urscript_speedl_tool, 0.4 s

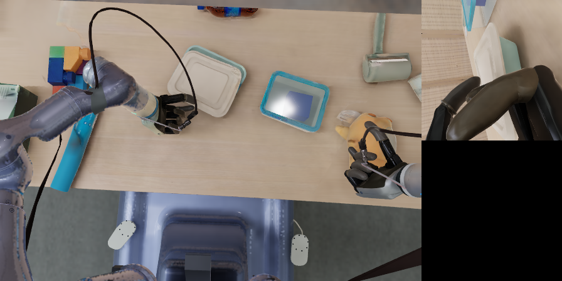R 306 773 125, 1 34 94, 0 94 -34, 95, tips -36 76 130, -45 158 131, -42 76 82, -54 86 64, -63 85 45. L -44 917 235, 79 33 51, -28 94 -18, 27, tips 6 92 116, 30 117 142, 30 82 92, 50 88 87, 55 83 59. Camera 980, 0 99 16, 100 0 0

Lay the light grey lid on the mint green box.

speedl(in_tool([0.000, 0.000, 0.000, 0.00, 0.00, 0.00]), a=5) # right
rq_move(9) # right
set_thumb([0.000, 0.000, 0.000]) # right
set_index([0.000, 0.000, 0.000]) # right
set_middle([0.000, 0.000, 0.000]) # right
set_ring([0.000, 0.000, 0.000]) # right
set_little([0.000, 0.000, 0.000]) # right
speedl(in_tool([-0.020, -0.011, 0.031, 0.00, 0.00, 0.00]), a=5) # left
rq_move(171) # left
set_thumb([0.000, 0.000, 0.000]) # left
set_index([0.000, 0.000, 0.000]) # left
set_middle([0.000, 0.000, 0.000]) # left
set_ring([0.000, 0.000, 0.000]) # left
set_little([0.000, 0.000, 0.000]) # left
